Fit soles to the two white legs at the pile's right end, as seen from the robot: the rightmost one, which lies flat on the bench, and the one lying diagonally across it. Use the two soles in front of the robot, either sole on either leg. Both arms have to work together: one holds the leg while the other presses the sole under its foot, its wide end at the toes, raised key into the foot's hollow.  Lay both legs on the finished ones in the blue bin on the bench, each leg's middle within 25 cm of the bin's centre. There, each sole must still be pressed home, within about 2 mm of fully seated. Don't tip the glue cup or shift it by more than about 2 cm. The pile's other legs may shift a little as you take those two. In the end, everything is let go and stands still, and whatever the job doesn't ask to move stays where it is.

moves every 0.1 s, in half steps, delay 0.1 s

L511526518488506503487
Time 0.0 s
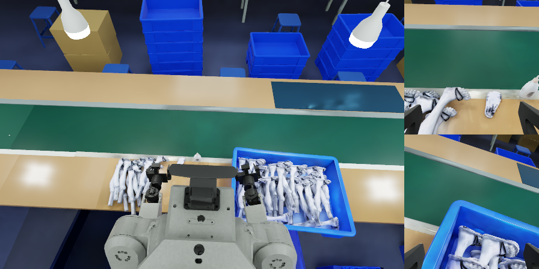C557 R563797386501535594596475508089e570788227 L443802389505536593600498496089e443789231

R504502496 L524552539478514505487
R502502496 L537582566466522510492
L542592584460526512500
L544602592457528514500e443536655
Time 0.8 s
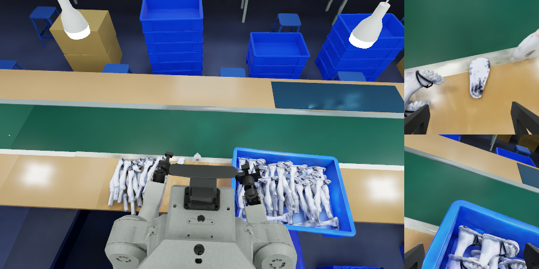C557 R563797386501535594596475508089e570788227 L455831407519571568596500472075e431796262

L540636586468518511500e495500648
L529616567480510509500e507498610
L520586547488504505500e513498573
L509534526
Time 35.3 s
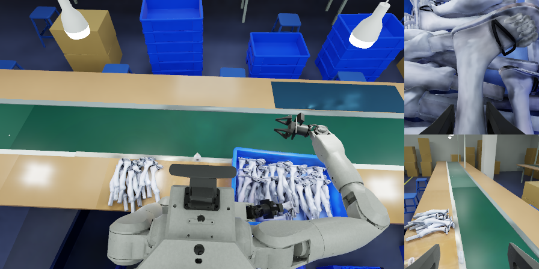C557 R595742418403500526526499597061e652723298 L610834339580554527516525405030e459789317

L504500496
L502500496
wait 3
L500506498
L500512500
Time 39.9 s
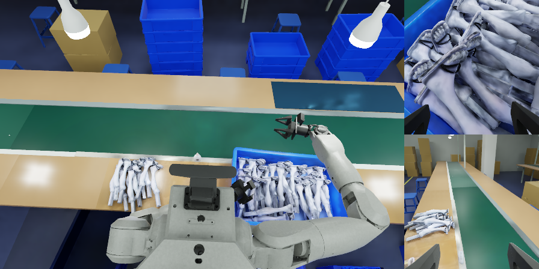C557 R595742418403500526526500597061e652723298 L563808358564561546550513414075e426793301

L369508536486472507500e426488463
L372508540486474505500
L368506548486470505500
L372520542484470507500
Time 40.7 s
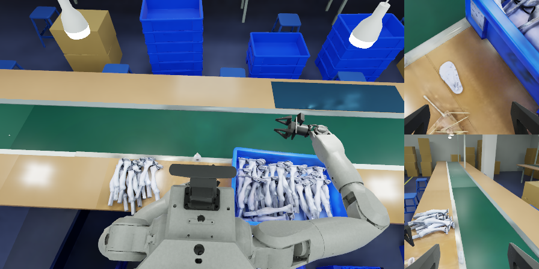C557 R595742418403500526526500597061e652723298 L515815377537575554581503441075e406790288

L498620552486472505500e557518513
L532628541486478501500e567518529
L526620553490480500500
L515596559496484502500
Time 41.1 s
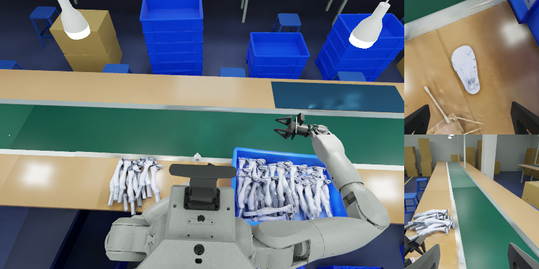C557 R595742418403500526526500597061e652723298 L513840387525582552590500457075e415793289

L520586543498492502500
L521562525
L517542517
L509518512
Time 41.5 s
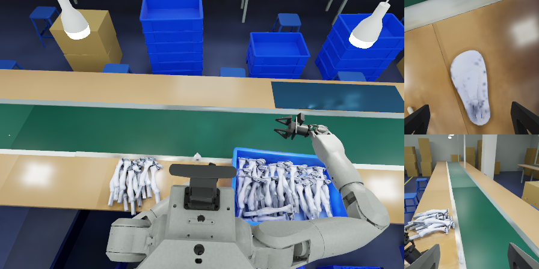C557 R595742418403500526526500597061e652723298 L515856394520583552593501462075e424795294

L502502510e497496514
L502496506e492496510
L500494506
L496496504
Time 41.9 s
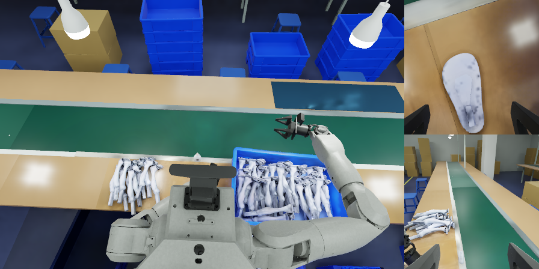C557 R595742418403500526526500597061e652723298 L517857394521582552592500462075e425794296

L496498504
hold
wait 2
L503504512
L503512522
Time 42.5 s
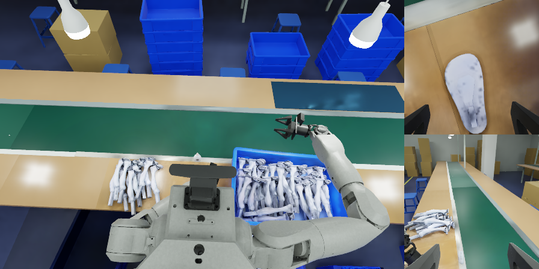C557 R595742418403500526526500597061e652723298 L517857395521582553593501462075e425794297

L506520538
L510522546
L510524540
L511526528
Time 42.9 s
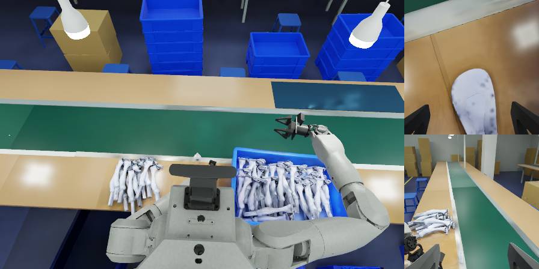C557 R595742418403500526526500597061e652723298 L516861402520582553593501463075e427794301

L508524510
L504522500e501496512
L504514498e496496508
L502512500
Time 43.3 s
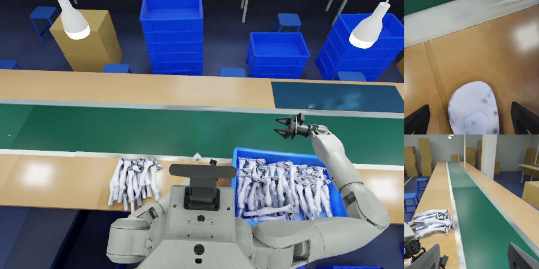C557 R595742418403500526526500597061e652723298 L518865404521582553593501462075e429793304

L496506506
L498506504
L500508500
L502508500
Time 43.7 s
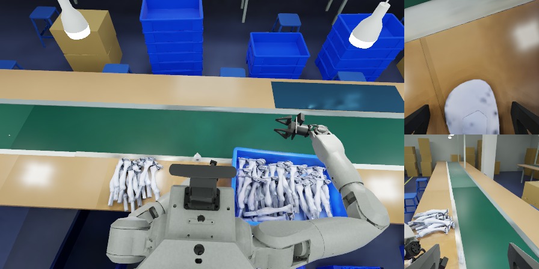C557 R595742418403500526526500597061e652723298 L518867404521582553593501463075e429793305

L500508500
L498508500
L498508498
L498508498
L498508498
L498508498
L498508498
L498508498
L498508498500500498460
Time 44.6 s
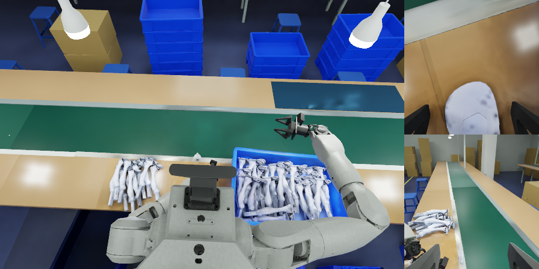C557 R595742418403500526526500597061e652723298 L518867405521582553593501463075e429793305

L498508498500500498460
L502506496498500500460
L500506496498500500460
L498506496498500500460
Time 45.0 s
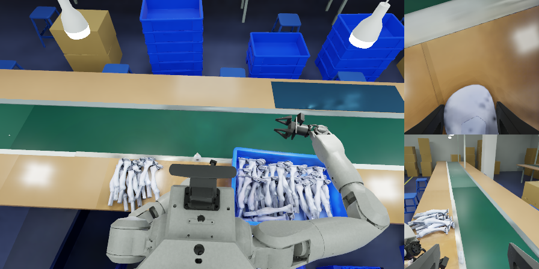C557 R595742418403500526526500597061e652723298 L518867405522581554593500463048e429793305

L498506496498500500460
R468510493512500501500 L498488498
R437520487524500501500 L496470498
R397536471536496498500 L492436498
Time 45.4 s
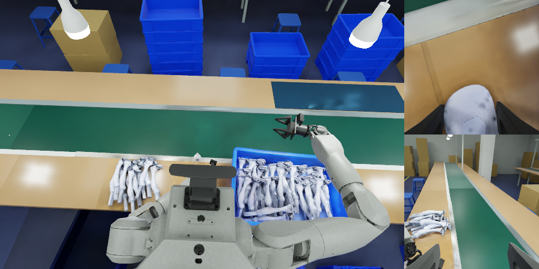C557 R593742418404498527527493596061e652724297 L518866405521582553593500463048e429793305

R374546466544496498500 L490408502
R358548462548496500500 L474382505501500486490
R358548462546496500500 L458372504501498474490
R360546460546496500500e462580506 L430372507498496462490
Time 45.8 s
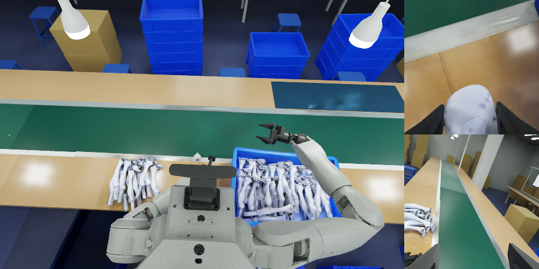C557 R570750413404493526526463589061e650730297 L515848405526581552593494463048e422792303

R362542462548496502500e452596504 L418386502496494454490
R354546462554498502500e438612503 L412394496494494448490e382464463
R340558453554496502500e422626501 L410396496494494446490e386458461
R331560447554496504500e406636498 L410388496493496442490e392456457
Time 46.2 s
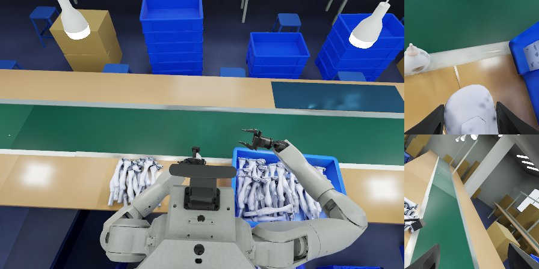C557 R548757409403488522525436572061e642744298 L501826406550571550587462468048e404787296

R334554453554498504500e388642493 L398382505495492444490
R334548457558498503500e369644490 L402394500494492446490
R326550456562498503500e349646487 L414402494492494444490
R312552454564498503500e339638491 L421402490492496444490
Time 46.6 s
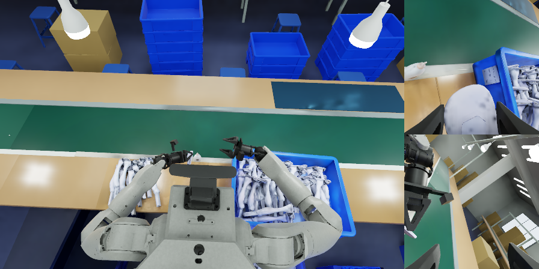C557 R524767402403484516522418552061e628763298 L482802409573547550564428474048e387780288

R300554455568498503500e338622501 L418400494492494446490
R286556456566498501500e330610508 L426410495494494452490
R276550458564498501500e329598516 L438424497496496458490
R282532468548498504500e347574533 L460450494497498472490e469476485
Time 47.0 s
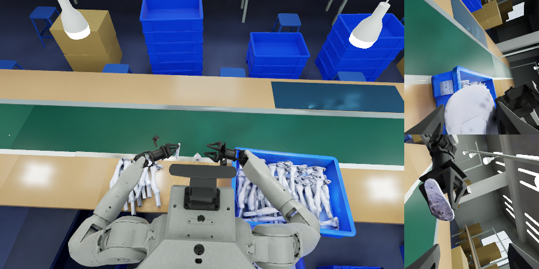C557 R503773398402481511522406527061e610777299 L466782409583519552534408480048e379775281

R293520477532498505500e368552546 L474466493495500480490e470476493
R331506488520498503500e406526550 L484484497498500494490
R384492499510498504500e444506553 L492486502
R457478514 L502496500
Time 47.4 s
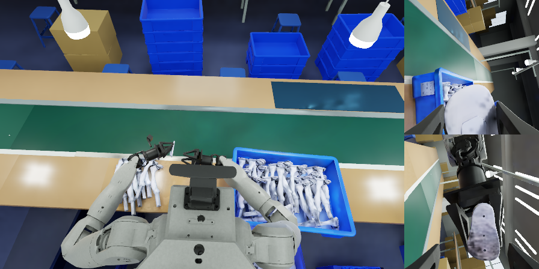C557 R471780391402478505522403514061e593785303 L461776408585511552523404483048e375771279

R507488524 L504496498e492492502
R515504515 L504494500e492492502
R506504506 L502494500
L500492502
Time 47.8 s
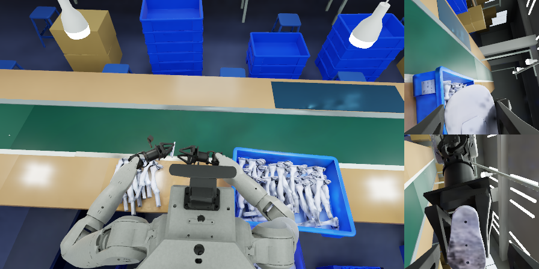C557 R469776395403477505523403511061e591785308 L462777407585511551523404483048e374771279

L500494502
hold
hold
hold
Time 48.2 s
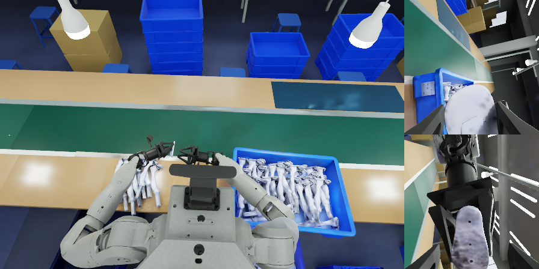C557 R469776395403477505523403511061e591785308 L461777408585511552523404483048e374771279

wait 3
R492500500
R482500501496502502500
R472498501494504502500e503490522
R462494498496502502500e501488528
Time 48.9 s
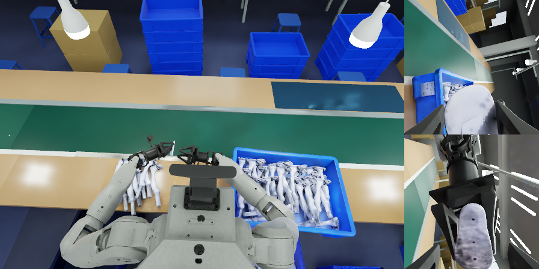C557 R468777395403477508524404513061e591785308 L461776408585511552523404482048e374771279

R466496498
R481478517
R485482513
R484490503e507486526
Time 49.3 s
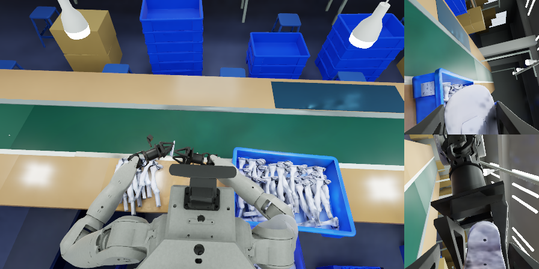C557 R462778395403477508524404514061e590784311 L461776408585511552523404482048e374771279

R490494502e511486524
R498494504
R511488514
R506496506
